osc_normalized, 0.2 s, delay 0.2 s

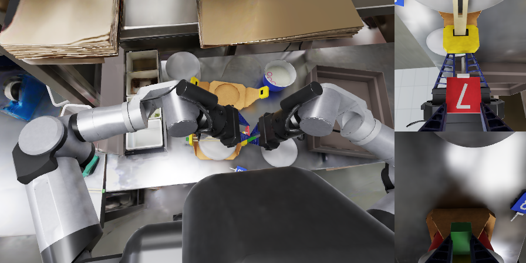R 300 -187 137, 3 26 -96, -99 11 0, 20. L 305 -147 232, -6 -70 -72, 100 -9 0, 37. Camera 136 33 819, 30 -3 -95, -11 -99 0

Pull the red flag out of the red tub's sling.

[0.000, 0.000, 0.000, 0.000, 0.000, 0.000, 1.00, -0.006, -0.005, 0.002, 0.000, 0.000, 0.000, 0.54]
